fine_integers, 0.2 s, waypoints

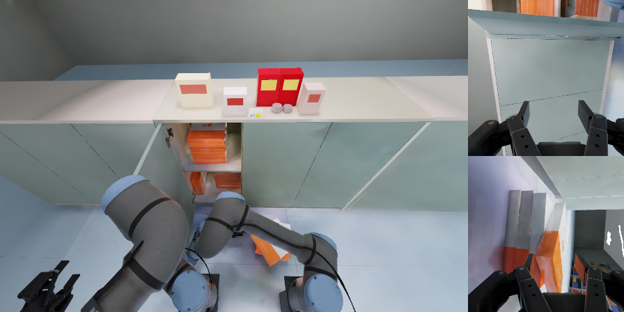R 346 37 -335, 12 -95 -27, 1 -27 96, 57. L 27 560 271, 94 5 -34, -34 -2 -94, 65. Camera -55 53 876, 67 4 -75, 3 -100 -3
34600,3656,-33524,18456,942,1030,5720,2713,56050,27086,-14948,14090,-9899,6498

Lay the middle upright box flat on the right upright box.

44351,11957,-23524,26081,2787,5431,5766,2716,56083,27015,-14938,14088,-9923,6427
